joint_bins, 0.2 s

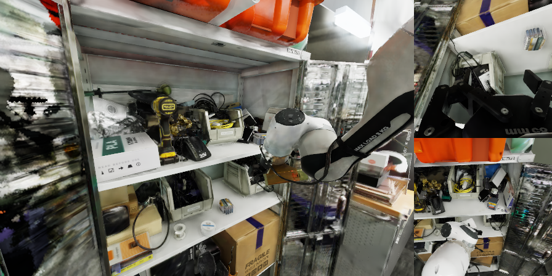R joints 0 4 -6 -133 -64 161 75, 611 -61 223, 50 -34 -80, 41 90 -13, 88. Camera 166 448 529, 86 -46 -22, -47 -88 1

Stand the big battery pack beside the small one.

128 112 126 130 160 118 88 255
